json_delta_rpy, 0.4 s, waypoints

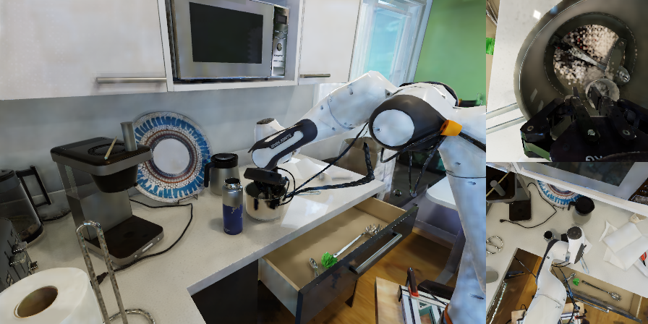R 590 -298 50, -4 -16 -99, 100 -4 -3, 28. Camera 288 537 551, 43 -83 -36, -89 -46 0

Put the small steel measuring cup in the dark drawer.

{"arm": {"position": {"x": 6.4, "y": -5.7, "z": -9.4}, "rotation": {"roll": 0.4, "pitch": -0.9, "yaw": -0.4}}}
